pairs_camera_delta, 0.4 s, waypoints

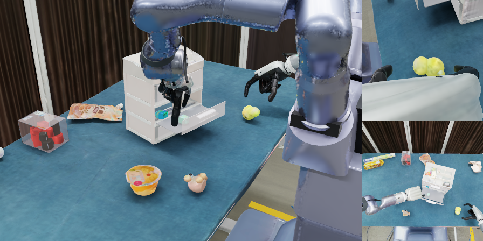R 257 -78 1429, -52 82 -24, -61 -15 78, 96, tips -6 72 137, -12 152 139, -22 84 85, -38 77 76, -54 79 68. L -9 -20 1151, 1 89 45, 20 -45 87, 103, tips -5 65 140, 3 154 140, 18 82 84, 32 76 70, 49 80 63. Camera 700, 0 -88 -48

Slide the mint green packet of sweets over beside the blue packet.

R: position x=+2 y=+3 z=+12 rotation rx=-3.6 ry=+4.9 rz=+0.9 grip=-2 | L: position x=+19 y=-18 z=+56 rotation rx=-7.4 ry=+9.6 rz=+9.3
